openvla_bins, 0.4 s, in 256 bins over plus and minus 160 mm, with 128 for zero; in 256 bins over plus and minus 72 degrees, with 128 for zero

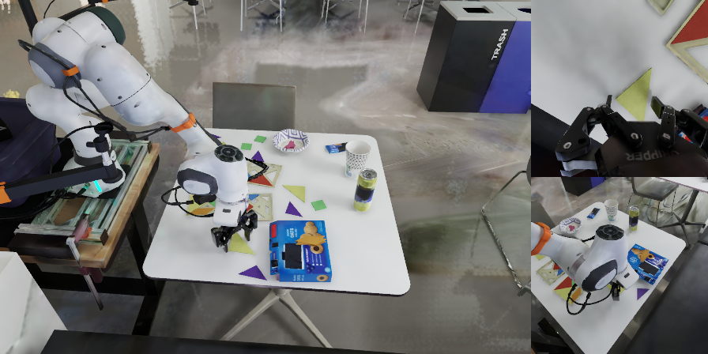R -88 203 1159, 0 76 65, 83 -36 43, 74. Camera 920, 0 -76 -65

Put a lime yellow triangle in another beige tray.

128 128 128 128 128 128 213
